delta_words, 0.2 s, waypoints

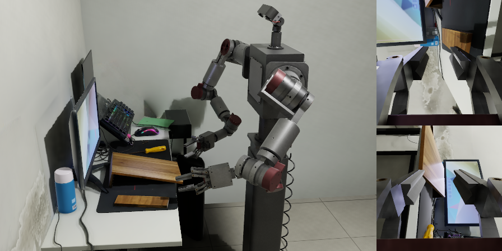R -8 812 1864, -64 1 -77, -1 -100 0, 44. L -31 771 1450, -98 21 -2, 21 98 -4, 34. Camera 856, 0 34 94, 100 0 0

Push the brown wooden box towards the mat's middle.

R left 2 up 4 away 8 tipaway 0 open 1 L right 0 tipaway 0 open 2
